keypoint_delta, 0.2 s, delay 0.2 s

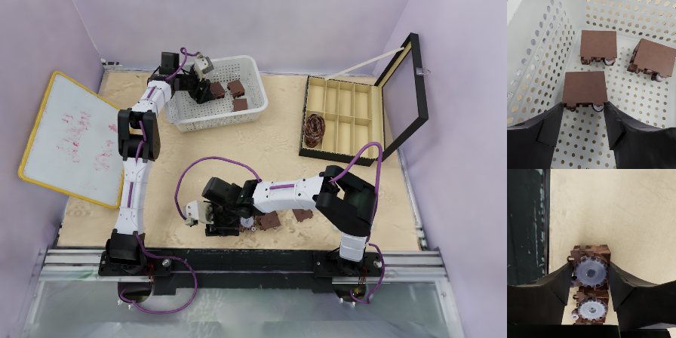R -53 949 298, -46 88 -7, -18 -1 98, 50. L -122 939 816, 78 46 41, 47 0 -88, 57. Camera 975, 4 89 46, 100 -4 0

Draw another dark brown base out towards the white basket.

R501470501476492551494491466 L501502499481500537520500464
